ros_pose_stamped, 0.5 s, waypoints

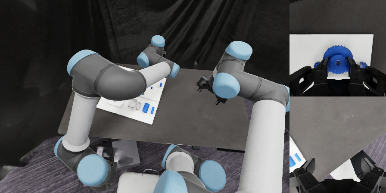R 330 -253 307, -2 1 -100, -66 -75 1, 85. L 643 -9 77, 1 0 -100, -27 -96 -1, 31. Camera -87 49 963, 52 0 -85, 4 -100 3
right_pose: {position: {x: 0.3298, y: -0.2526, z: 0.3067}, orientation: {x: -0.936, y: 0.353, z: 0.011, w: 0.001}}
right_gripper: {position: 0.0850}
left_pose: {position: {x: 0.6432, y: -0.0091, z: 0.0767}, orientation: {x: -0.991, y: 0.134, z: -0.003, w: 0.002}}
left_gripper: {position: 0.0311}

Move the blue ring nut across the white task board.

right_pose: {position: {x: 0.3297, y: -0.2525, z: 0.3066}, orientation: {x: -0.936, y: 0.353, z: 0.012, w: 0.001}}
left_pose: {position: {x: 0.6547, y: 0.0622, z: 0.0729}, orientation: {x: -0.991, y: 0.134, z: -0.005, w: 0.002}}
left_gripper: {position: 0.0001}
